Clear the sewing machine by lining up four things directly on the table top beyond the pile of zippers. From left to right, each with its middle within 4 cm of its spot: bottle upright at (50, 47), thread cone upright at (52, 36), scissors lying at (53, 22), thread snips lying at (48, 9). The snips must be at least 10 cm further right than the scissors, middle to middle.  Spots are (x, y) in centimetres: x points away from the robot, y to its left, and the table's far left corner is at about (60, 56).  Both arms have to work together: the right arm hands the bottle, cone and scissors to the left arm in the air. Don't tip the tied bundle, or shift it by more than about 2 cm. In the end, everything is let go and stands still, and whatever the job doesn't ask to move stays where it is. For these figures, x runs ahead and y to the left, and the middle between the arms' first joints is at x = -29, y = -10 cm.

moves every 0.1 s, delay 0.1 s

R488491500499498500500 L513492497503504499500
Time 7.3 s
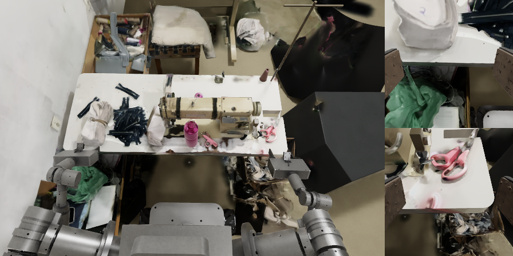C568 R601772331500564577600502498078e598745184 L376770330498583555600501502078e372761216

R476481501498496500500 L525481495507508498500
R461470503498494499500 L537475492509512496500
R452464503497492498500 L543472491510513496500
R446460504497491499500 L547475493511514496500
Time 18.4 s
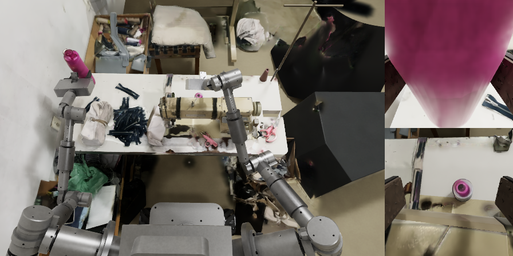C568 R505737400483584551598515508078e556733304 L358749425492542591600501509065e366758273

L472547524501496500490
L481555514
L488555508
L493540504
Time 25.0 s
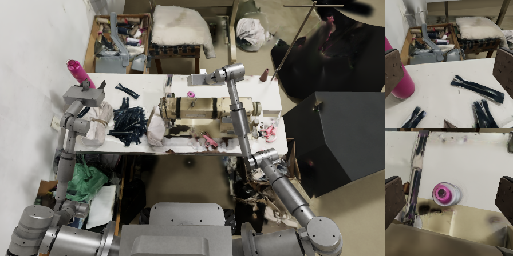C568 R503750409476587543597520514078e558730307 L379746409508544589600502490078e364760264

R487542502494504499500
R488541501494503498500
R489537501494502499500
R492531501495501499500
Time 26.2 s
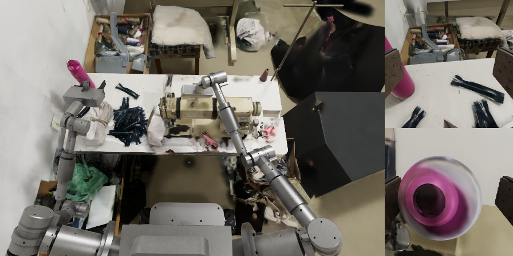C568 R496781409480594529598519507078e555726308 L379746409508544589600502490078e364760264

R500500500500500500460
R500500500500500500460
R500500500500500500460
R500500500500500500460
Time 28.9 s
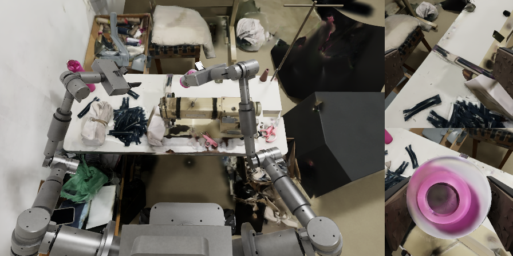C568 R496722402449574544579520558052e562729309 L436722401553570547551517416078e360729308

R501481479502471503490e519488515 L564479489494526509500
R501484480502473503490e518486515 L566478488494527508500
R501487486502480502490 L563480488495525508500
R500490490501486501490 L559481489495523508500
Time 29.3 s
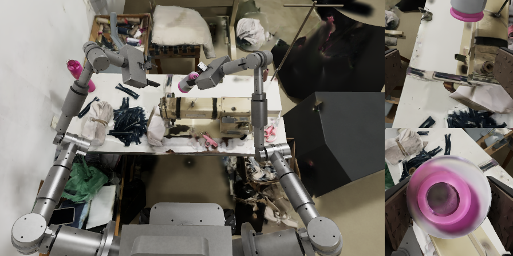C568 R497715393433571522548520585052e569725314 L462715396556581518514512402078e377710324

R500495495501493501490 L545485491496517506500
R499498498 L532487493498512504500
L516493497499506502500
Re505499502 L505497499
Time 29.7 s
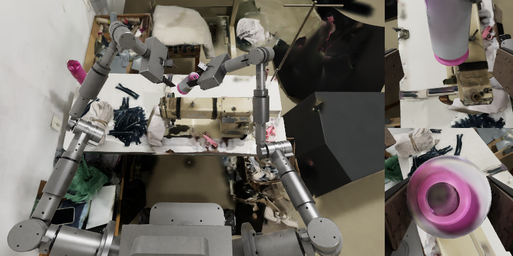C568 R496713391430570516540519590052e569722316 L479710393552585501490507401078e394694330

Re505499502
hold
hold
hold
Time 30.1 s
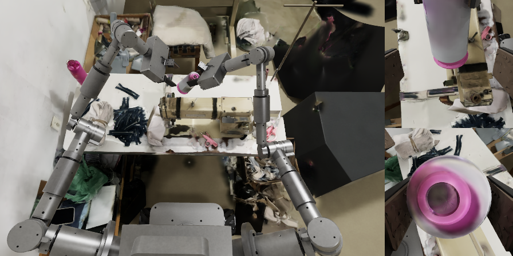C568 R496713391430570516540519590052e570722316 L480710393552586501489507401078e395692330

hold
hold
hold
hold
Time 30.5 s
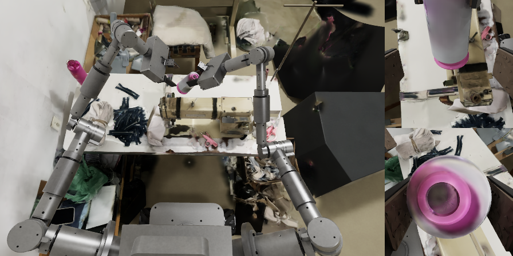C568 R496713391430570516539519590052e570722316 L480710393552586501489507401078e396693330

L506509500499500500500
L513517499497499501500
L516520498497499502500
L517520498
L517519499
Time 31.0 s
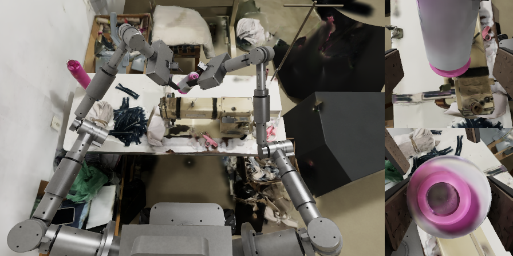C568 R496713391430570516539519590052e570722316 L484717392550587498490504401078e399694329

L516519499
L513517499
L512514499
L507507500500500500460
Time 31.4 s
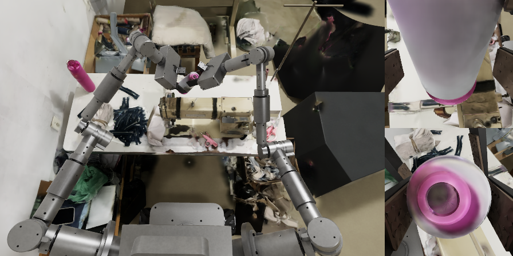C568 R496713391430570516540519590052e570722316 L490723392550587498490504401078e402696328

L502502500500500500460
L500500500500500500460
L500500500500500500460
L500500500500500500460
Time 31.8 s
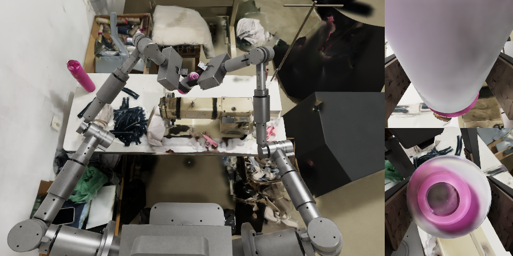C568 R496713391430570516540519590052e570722316 L492725392550587498490504401058e403697328

L500500500500500500460
hold
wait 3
R500500500500500500519
R500500500500500500519
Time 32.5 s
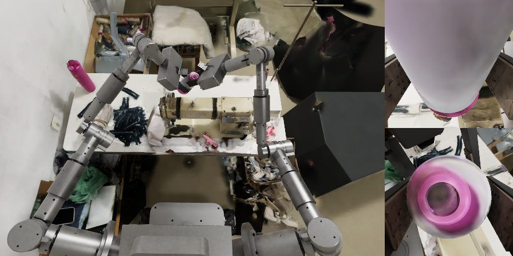C568 R496713391430570516540519590054e570722316 L492725392550587498490504401058e403697328

R500500500500500500513
hold
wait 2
R510490498
R520480495
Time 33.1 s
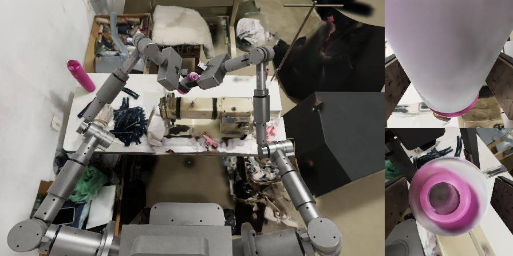C568 R497712391430570516540519590070e571722317 L492725392550587498491503401058e403697328

R536475489499503499508 L486500507501494498490
R547475484499506499508 L472500514502487497490
R553491476498512498500 L453501524504480496490
R554510470497518496500e532529485 L442501529505476495490
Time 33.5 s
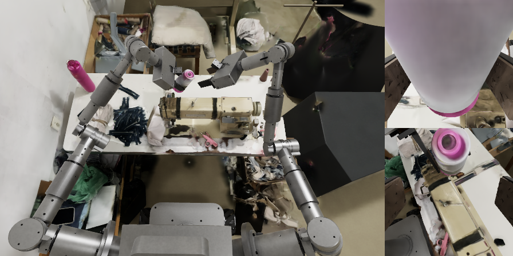C568 R513702385432570520546520587078e577722318 L484725396552585507504506400058e395703327

R554518467496520496500e533532481 L436505530506474494490
R555519467496520496500 L435509529506473494490
R554519467496521496500 L434515528505473494490
R554520466496521495500 L435519526505473494490
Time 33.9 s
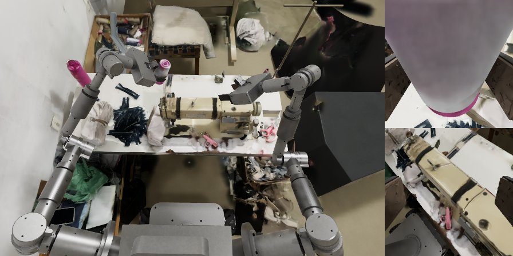C568 R535709371444576534570522568078e588734310 L459726408551579534542512410058e376717320

R554520466496521495500 L435523524506472494490
R554520467496521496500 L436526523506472494490
R555524471496522496500 L436528522506473494490e483536466
R555529474496523495500 L437529521506473494490e490533467
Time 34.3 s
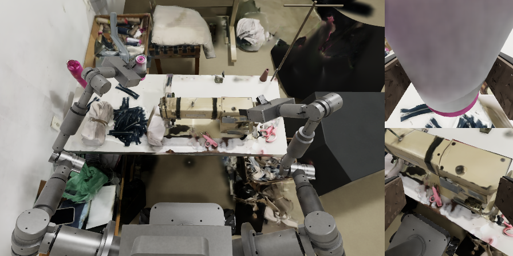C568 R558717358461581544589520542078e598742301 L431735419538570560576514436058e364731308

R553535479496524495500e532521464 L438530520505472494490
R551540484495525495500e531522458 L438530519505472494490
R548547493495525495500 L438530519505473494490
R543551500495525495500 L439530519506474494490
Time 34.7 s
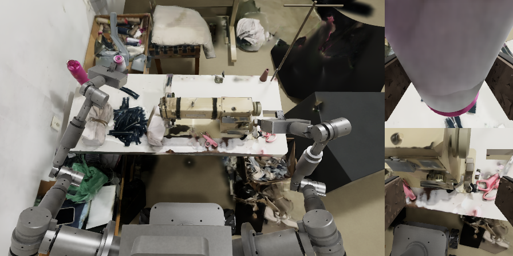C568 R580732351484586549599515506078e609751287 L405746428515562577596510474058e361742296

R536555509495524496500 L442535519505476495490
R530557515495522496500 L446541518504478496490
R526558518495521496500 L456549517503484497490
R524558521496521496500 L464555515503489498490
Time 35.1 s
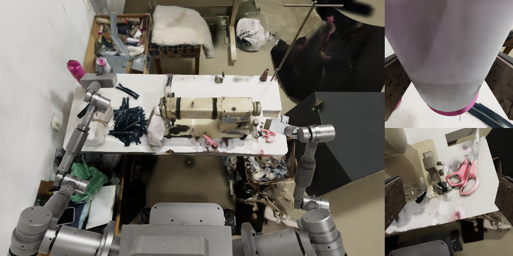C568 R593752354504589546596509474078e612758272 L383760435493556582600504506058e364748290

R522555521496519496500 L476557512501495499490
R520551519496517496500 L486558510
R515537514497513497500 L492543506
R510526510498509498500 L495528504
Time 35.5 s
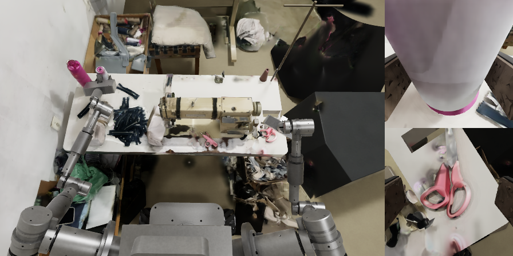C568 R603775363521590537585502447078e609760266 L372784440486555582599502515058e367751288

R505513505499505499500 L498520502
R501504501 L500516501
L501509500
L500502500
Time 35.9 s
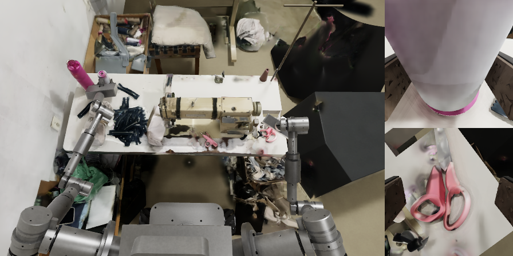C568 R606782365526591533580499440078e608761266 L371794441486555583599502515058e368751288

hold
hold
R502510506500500500490 L500500500500500500520
R504520512500501500490 L500500500500500500520
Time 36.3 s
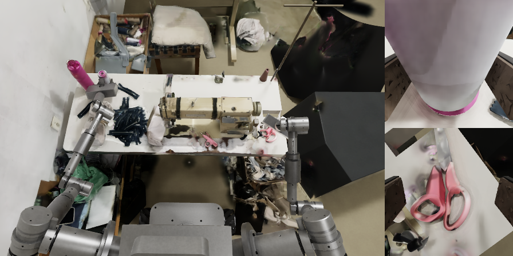C568 R606783366526591533580499440075e608761266 L371794441486554583599502515060e368751288

R505525513 L500500500500500500514
R505526513
R503522509
R502518505500501501500
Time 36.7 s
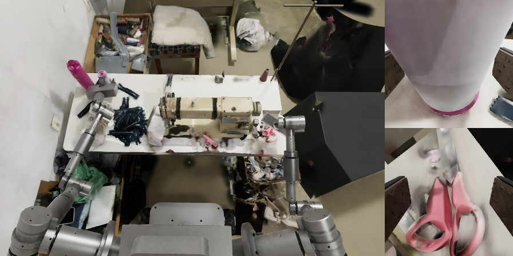C568 R608792371526591533580499440068e607761266 L371794441486554583599502515077e368751287

R502517503 L502492488
R502516502 L504485476
R501509500 L504481467
R500503500 L505478461
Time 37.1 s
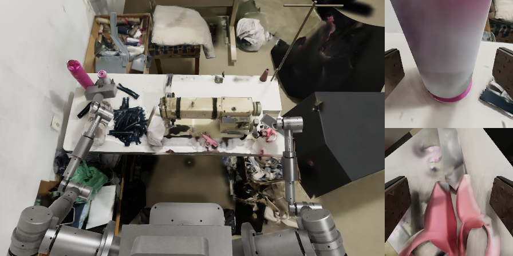C568 R608798373525591533579500439068e607761265 L372788435486554583599501515077e367754282

L505481467
L503487475
L501494487
L500499496
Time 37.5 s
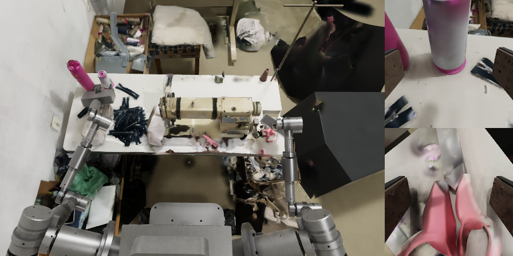C568 R608799373525591533579500439068e607761265 L374781424486554583599501516077e365757273

hold
hold
hold
R500500500500500500460
R500500500500500500460
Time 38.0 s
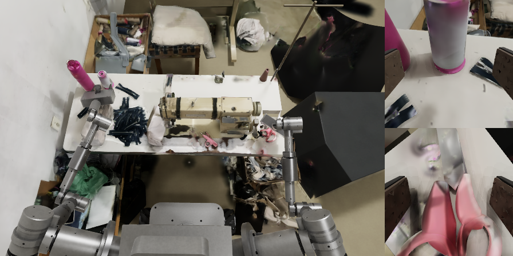C568 R608799373525591533579500439068e607761265 L374780423486554583599501516077e365758273

R500500500500500500460
R500500500500500500460
R500500500500500500460
R500500500500500500460
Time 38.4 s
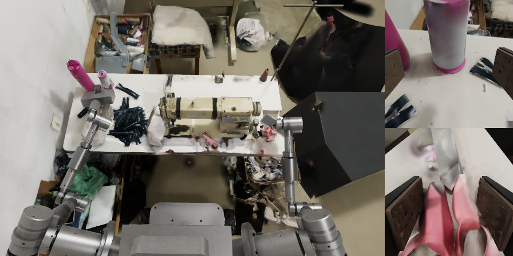C568 R608799373525591533579500439045e607761265 L374780423486554583599501516077e365758273

R507487502 L508489496499502500478
R514475505 L516478491499503500478
R516468504500499499490 L525464485498505500492
R514463503501497499490 L532455480496507500500
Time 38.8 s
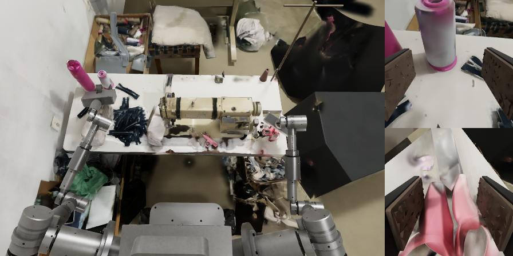C568 R612793373526591532579499439045e609760267 L379775420489556582599501512057e364757273

R501457488501492500490 L535450479496508499500
R490452475501487500490 L536449479496508499500
R483448467501483500490 L537449479496509500500
R481447464501482499490 L538449479496510500500
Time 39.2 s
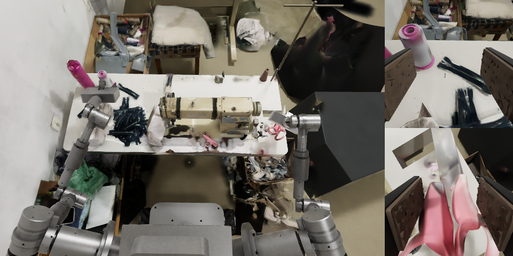C568 R610774367520591537588500452045e614758269 L393755411499561579600501500056e364754279

R478446464502481499490 L540452477496511501500
R476446465502480500490 L542454475497513502500
R467449469501478500490 L546459473496516502500
R459453473502476500490 L548462472496518503500
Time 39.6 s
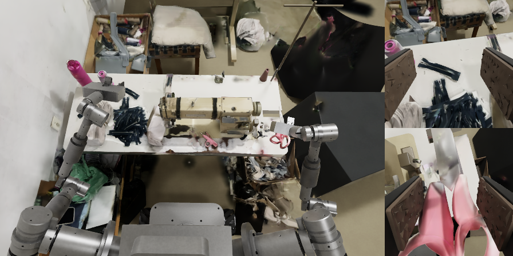C568 R602755353511590542597500475045e619756270 L408738402510566575599502485056e366750288

R448460479502473500490 L550467470496521504500
R442466484502472500490 L552471468495523505500
R435474491502471501490 L553477467495525505500
R432481496502470501490 L554480466496528506500
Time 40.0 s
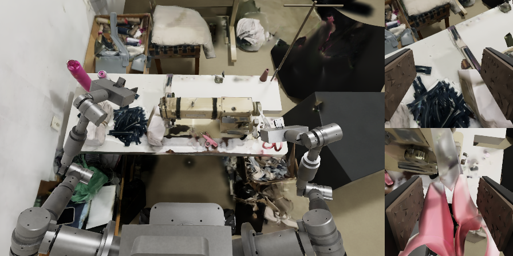C568 R578736343491589545598500519045e613751285 L432724387529573562587506452056e371741302

R430488501502471502490 L553485466496529506500
R430492504502472502490 L553487467496529506500e528480522
R429493504502471501490 L552490467495529507500e532479521
R429494504502471501490 L553490466495529507500
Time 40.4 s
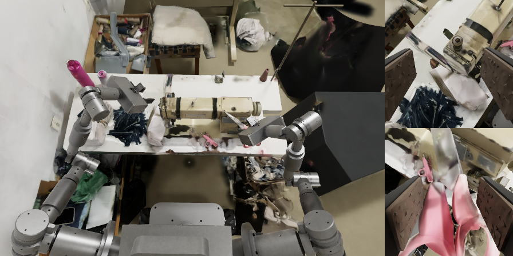C568 R549731344471587539581501559045e601748295 L454718373544580540558509419056e380732312

R430494504501472502490 L552490466496529507500
R430494504501472501490 L553490465496530507500
R432494504501474501490 L551490466496528506500
R435494503501475501490 L549489467496526506500
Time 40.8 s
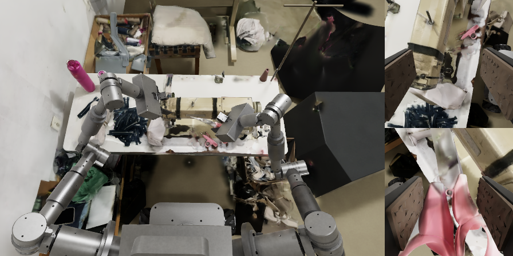C568 R523730346457586527554500584045e590744301 L473715361547586517523507403056e392723319

R452495502501482501490 L537492475497519504500
R466496502501488501490 L527494483498513503500
R483498501500494501490 L513497492499506502500
R495499500 L504498497
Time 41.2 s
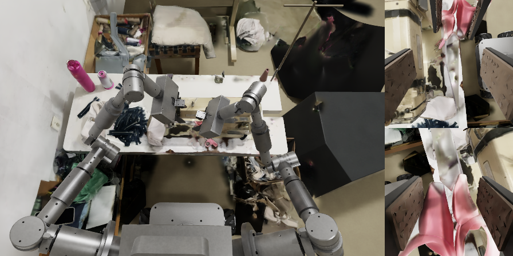C568 R502728347450586515528500596045e580739306 L489712350544590499492502400056e405714322

hold
hold
hold
hold
hold
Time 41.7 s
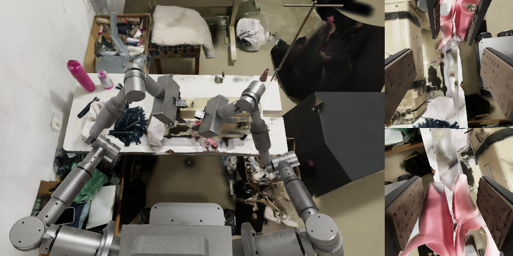C568 R501728347450585514527500596045e580738306 L490712349543590499491502400056e406712322

hold
hold
L500514500500500499490
L500528499499500499490
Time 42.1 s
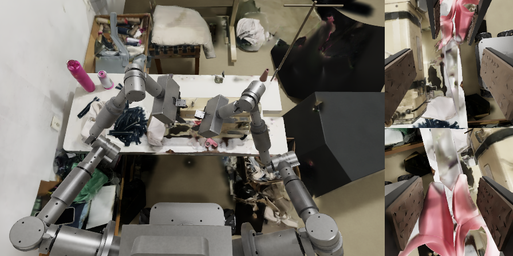C568 R501728347450585514527500596045e580738306 L490712349543590499492502400056e406712322

L500533499
L501532499
L502528499
L502525500
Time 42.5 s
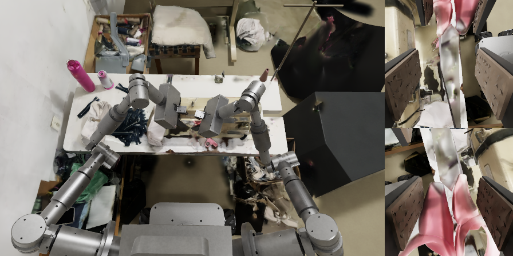C568 R501728347450585514527500596045e580738306 L490725349544590498492501400046e403722318

L501514500500500500460
L500505500500500500460
L500500500500500500472
L501500500500500500480
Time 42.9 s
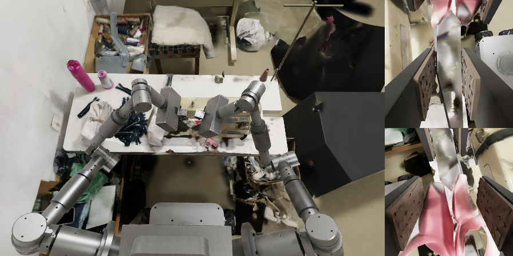C568 R501728347450585514527500596045e580738306 L490730349544590497492501400020e402725316

L501500500500500500480
L500500500500500500480
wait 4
R500500500501500500522
R500500500500500500522
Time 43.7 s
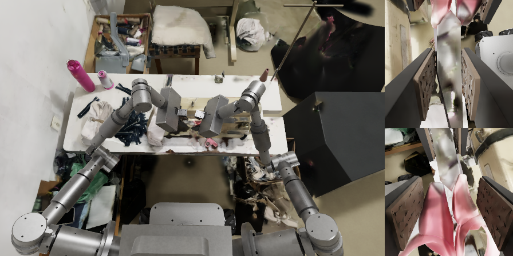C568 R501728347450585514527500596047e580738306 L490730349544590497492501400020e402725316

R500500500500500500516
hold
hold
hold
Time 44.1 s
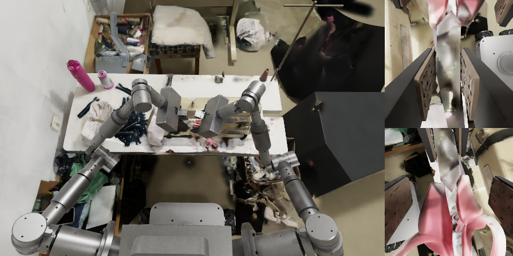C568 R501728347450585514527500596066e580738307 L490731349544590498492501400019e402725316

R508487498
R516474495
R529468493500502500512 L487499508500493499490
R539468491500505500512 L474498515500486499490
R546484492501510500500 L458498523499478498490
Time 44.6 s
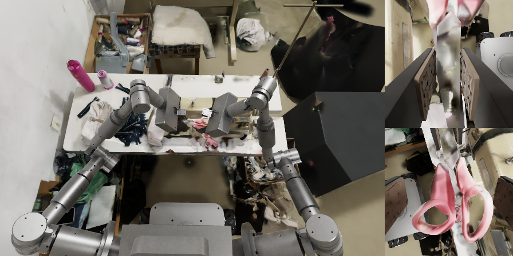C568 R510718344450585515530501596076e581735310 L488730350545590500498501400019e400726316

R548500492501513500500 L448497528499472497490
R550510492500514500500 L442497532499470497490
R550511492500515500500 L442497531498469496490
R550511492500515500500 L443497531498469496490
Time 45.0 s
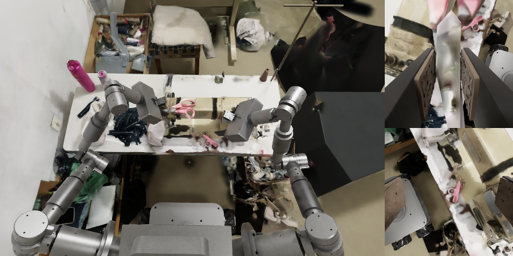C568 R529717341453585525546499589078e590737307 L466728362545588517538499408019e388731313

R550511492500515500500 L443498531499469497490
R550511492500515500500e539511482 L446502532499469497490
R550511491500515499500e543509480 L449505534499469497490
R551511492500515499500 L455512536499469497490
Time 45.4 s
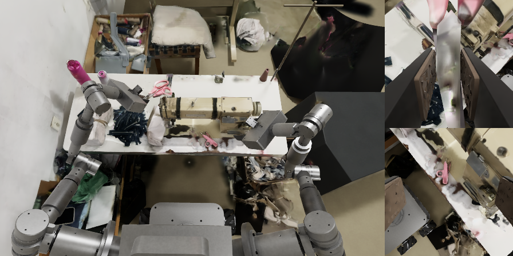C568 R550721337460585535565500576078e603743300 L444728376536586535576494435019e379735309

R550511492500515500500 L460517538499469497490
R550511491500515500500 L467525540498469496490
R550511491500515500500e538507465 L472530541499470496490e508510492
R540510493500512500500e535504469 L479537542499470497490
